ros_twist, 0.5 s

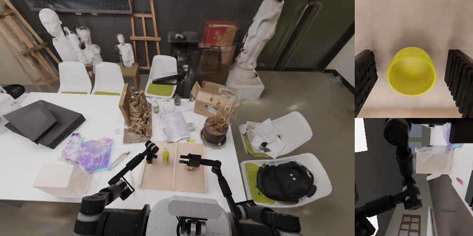R 481 41 252, 1 100 7, 0 7 -100, 80. L 561 305 24, 0 1 -100, -100 0 0, 49. Camera -55 58 1410, 63 3 -78, 8 -100 3

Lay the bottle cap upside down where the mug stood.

right_twist: {linear: {x: 0.000, y: 0.000, z: 0.000}, angular: {x: 0.00, y: 0.00, z: 0.00}}
right_gripper: {position: 0.080}
left_twist: {linear: {x: -0.001, y: 0.001, z: 0.039}, angular: {x: 0.00, y: 0.00, z: 0.00}}
left_gripper: {position: 0.080}
